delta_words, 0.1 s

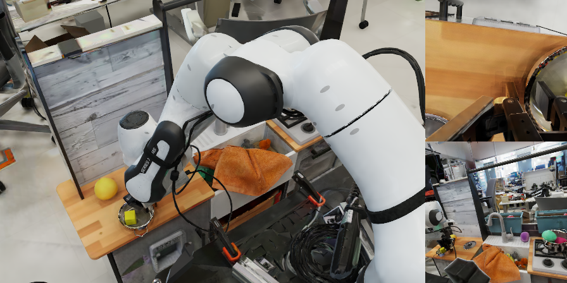R -180 970 666, 0 100 0, -76 0 -65, 27. Camera 992, 0 72 69, 100 0 0

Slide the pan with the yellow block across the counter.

R right 0 close 2
